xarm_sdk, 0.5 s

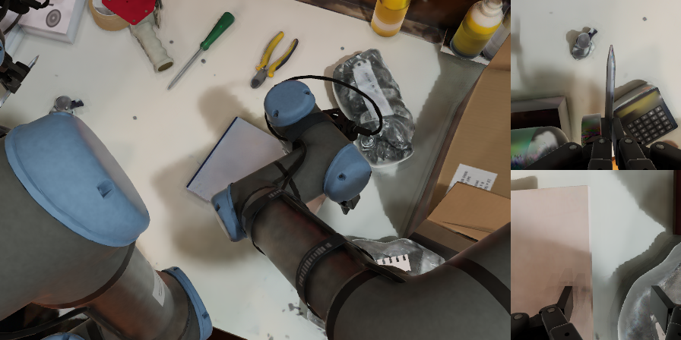R 443 1 101, -7 -35 -93, -19 -91 36, 70. L 393 580 278, 0 0 -100, -10 -100 1, 4. Camera 70 14 1135, 35 13 -93, 35 -94 0
right.set_servo_cartesian([443.5, 1.1, 101.5, 158.8, -0.1, -11.8])
right.set_gripper_position(682)
left.set_servo_cartesian([393.3, 580.1, 278.2, 179.7, 0.1, -5.6])
left.set_gripper_position(43)

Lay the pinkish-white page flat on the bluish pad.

right.set_servo_cartesian([432.5, 10.1, 154.1, 170.2, -0.3, -5.6])
right.set_gripper_position(677)
left.set_servo_cartesian([393.3, 580.1, 278.2, 179.7, 0.1, -5.7])
left.set_gripper_position(0)
